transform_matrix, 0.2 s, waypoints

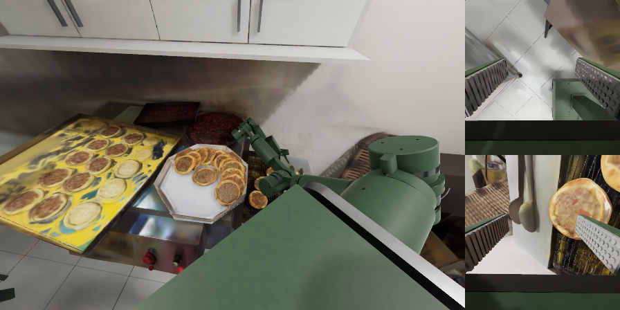R 428 -631 90, -37 -44 -82, 54 62 -57, 85. L 446 430 268, 30 -2 -95, -1 -100 2, 85. Base. Head -36 45. Camera 99 -35 792, 57 -42 -71, -59 -81 0
right matrix: -0.757 0.537 -0.373 0.428 0.654 0.618 -0.436 -0.631 -0.003 -0.574 -0.819 0.090; gripper: 0.085
left matrix: 0.953 -0.005 0.302 0.446 0.001 -1.000 -0.021 0.430 0.302 0.020 -0.953 0.268; gripper: 0.085
base: 0.000 0.000 0.000
head: -0.626 0.784

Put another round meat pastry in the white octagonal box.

right matrix: -0.758 0.561 -0.333 0.429 0.652 0.648 -0.392 -0.630 -0.005 -0.514 -0.858 0.085
left matrix: 0.953 -0.005 0.302 0.446 0.002 -1.000 -0.022 0.430 0.302 0.021 -0.953 0.268
head: -0.623 0.784
